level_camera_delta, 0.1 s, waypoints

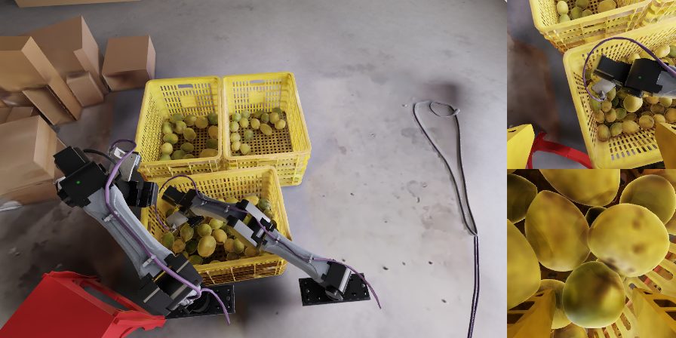R -274 1075 467, -20 94 26, -61 -33 72, 60. L -330 660 358, 1 86 50, 99 6 -13, 93. Camera 1158, -1 84 54, 100 1 0

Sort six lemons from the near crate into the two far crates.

R502498500499500499500 L500500500500500500500
